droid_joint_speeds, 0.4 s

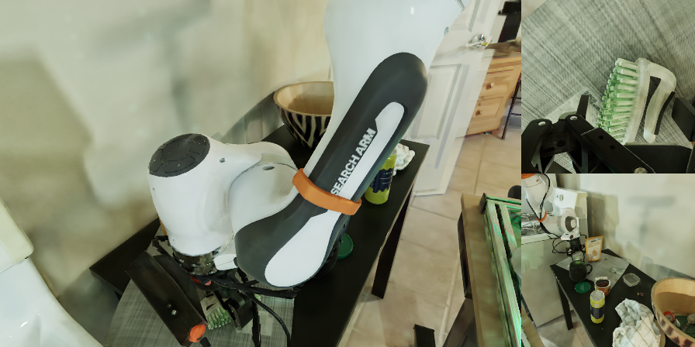R joints 39 35 -9 -113 -7 145 150, 527 288 26, 4 -14 -99, 92 -39 9, 80. Camera 297 578 537, 37 -75 -55, -91 -42 -4

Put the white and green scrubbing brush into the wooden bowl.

[0.06, 0.01, -0.06, 0.00, 0.07, 0.00, -0.05, 0.10]
